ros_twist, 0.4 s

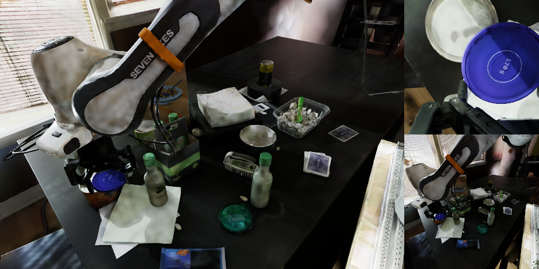R 625 331 91, 0 0 -100, -57 -82 0, 82. Camera 191 501 540, 50 -62 -60, -80 -60 -5

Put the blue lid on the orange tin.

twist: {linear: {x: 0.001, y: -0.001, z: 0.003}, angular: {x: 0.00, y: 0.00, z: 0.00}}
gripper: {position: 0.069}
